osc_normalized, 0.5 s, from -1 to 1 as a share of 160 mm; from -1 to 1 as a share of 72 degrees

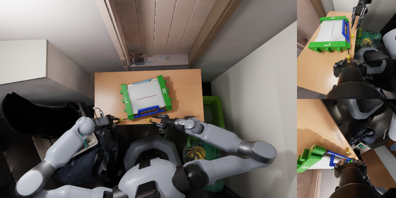R 320 -110 73, 39 71 -59, -78 59 20, 33. L 381 94 50, -4 -51 -86, -100 8 0, 14. Camera 284 -81 1363, 13 -4 -99, -31 -95 0

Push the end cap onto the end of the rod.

[0.037, 0.072, -0.141, -0.098, -0.089, 0.085, 0.25, 0.000, 0.000, 0.000, 0.000, 0.000, 0.000, 1.00]
